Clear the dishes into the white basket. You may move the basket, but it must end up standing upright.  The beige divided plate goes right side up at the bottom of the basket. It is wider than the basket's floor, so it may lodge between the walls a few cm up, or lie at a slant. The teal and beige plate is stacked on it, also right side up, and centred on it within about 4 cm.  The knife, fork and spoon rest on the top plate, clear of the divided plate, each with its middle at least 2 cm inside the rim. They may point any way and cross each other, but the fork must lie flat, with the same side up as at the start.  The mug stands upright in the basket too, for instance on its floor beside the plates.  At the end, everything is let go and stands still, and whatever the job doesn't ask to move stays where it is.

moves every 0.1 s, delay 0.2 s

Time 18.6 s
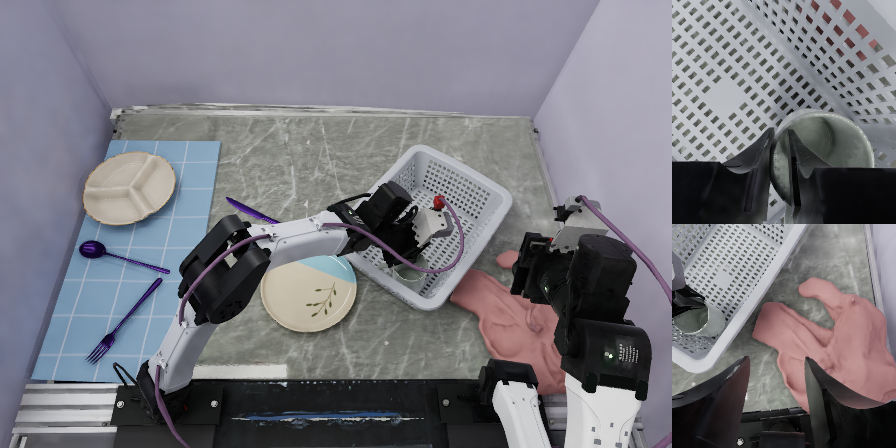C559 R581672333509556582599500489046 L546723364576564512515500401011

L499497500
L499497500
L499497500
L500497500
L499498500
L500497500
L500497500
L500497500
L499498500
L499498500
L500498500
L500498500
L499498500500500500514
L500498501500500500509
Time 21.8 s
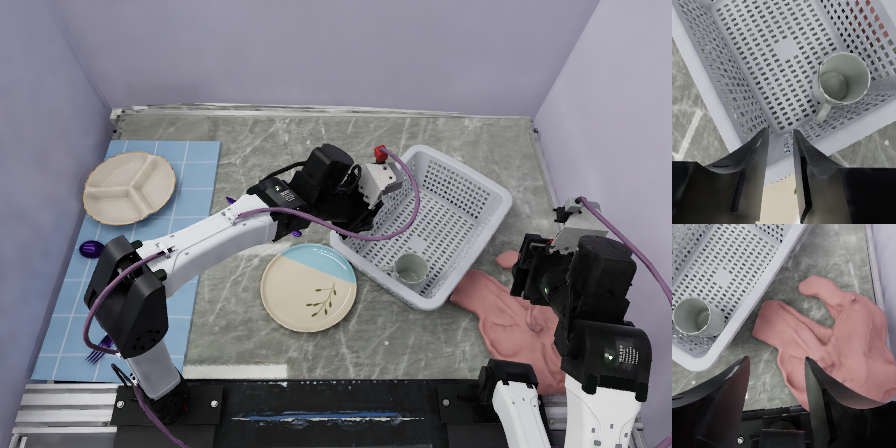C559 R581672333509557582599500489046 L512692369569561540549503413025

L410518529498458498500
L410519529498458498500
L410520529499458498500
L410522529499458498500
L409524529500458498500
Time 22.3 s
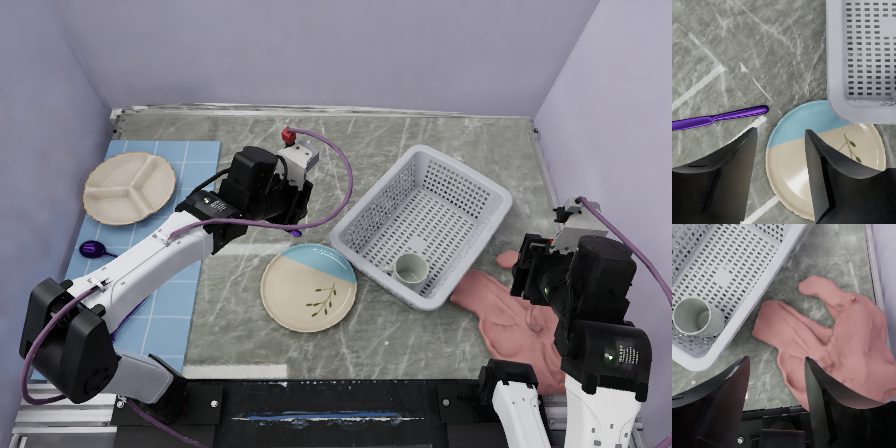C559 R581672333509557582599500489046 L477691378542559569585502447040

L409526528500459498500
L409526528501459497500
L408527528501459498500
L409528527502459498500
L410534528501459498500
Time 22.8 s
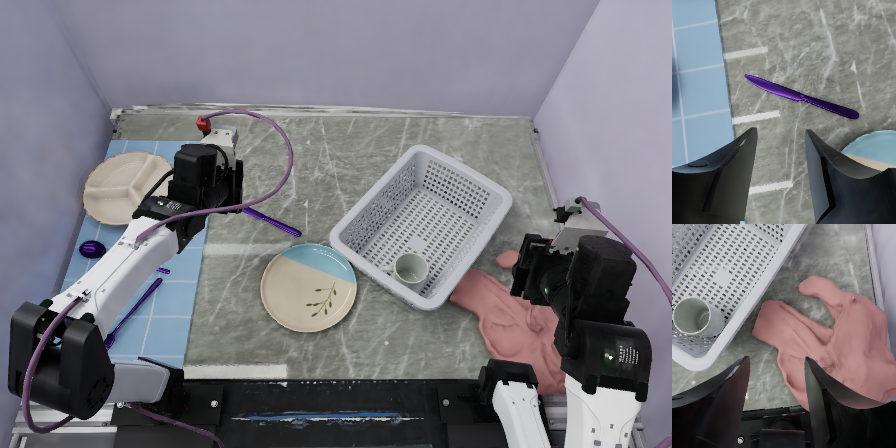C559 R581672333509557582599500489046 L442694388504556583600501495040

L410543527500460498500
L411549527499461498500
L412548527500463498500
L420548529501467499500
L427544532503471500500
